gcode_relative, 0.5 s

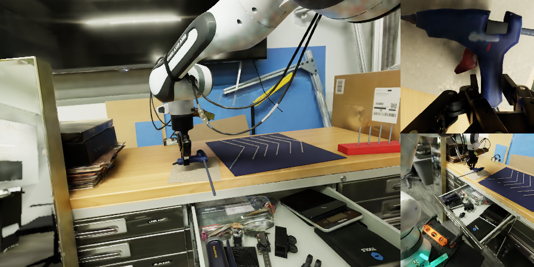R 715 205 50, 1 1 -100, -100 8 -1, 31. Camera 73 357 298, 92 -31 -23, -33 -94 -7

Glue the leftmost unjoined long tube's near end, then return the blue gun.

G91 G1 X-0.1 Y0.0 Z-0.9 A0.0 B0.0 C0.0 S0.0
